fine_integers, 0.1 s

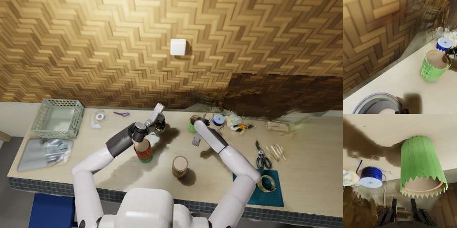R 610 -255 159, 54 -19 -82, 35 94 1, 25. L 570 6 200, 56 -42 -71, -60 -80 0, 10. Camera 52 -47 1259, 48 0 -88, 3 -100 2
60992,-25476,15910,4502,25002,-1326,2499,56960,625,19996,25636,-8469,10520,977

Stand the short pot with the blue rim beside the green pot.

60995,-25478,15902,4508,25004,-1331,2576,57558,-1978,19422,25474,-8721,10507,0
